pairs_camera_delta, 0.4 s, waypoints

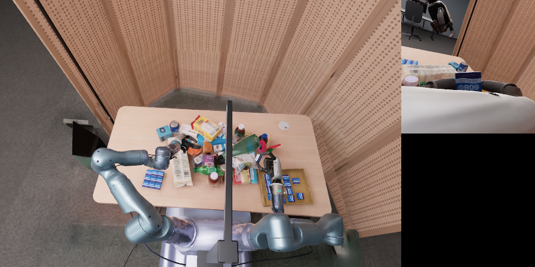R 296 128 1110, -86 -44 25, 48 -87 10, 31, tips -26 95 111, -45 125 133, -46 75 91, -54 66 71, -70 68 55. L -17 56 1120, 94 12 33, -27 -38 89, 58, tips -3 85 127, 11 136 140, 18 75 88, 38 80 89, 57 85 83. Camera 1308, 1 -51 -86

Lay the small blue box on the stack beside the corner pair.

R: position x=-108 y=-27 z=-12 rotation rx=+10.6 ry=-22.8 rz=-15.0 grip=-20 thumb thumb_x=+0 thumb_y=+0 thumb_z=+0 | L: position x=+56 y=+18 z=-18 rotation rx=-15.6 ry=+11.0 rz=-5.2 grip=-3 thumb thumb_x=+0 thumb_y=-1 thumb_z=+0 index index_x=+0 index_y=+1 index_z=+0
